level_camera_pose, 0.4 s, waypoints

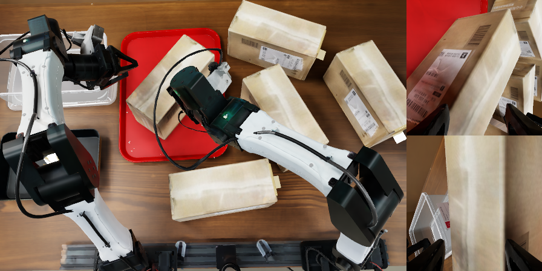R -67 737 353, -40 66 64, 52 74 -44, 50. L -197 729 402, 70 63 32, 63 -77 12, 46. Camera 920, -2 95 30, 100 2 0
R483684338460566564552574456050 L451682351570563532563423512046

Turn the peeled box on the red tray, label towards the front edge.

R489682340464564568540577450051 L459682356574562528560422515047
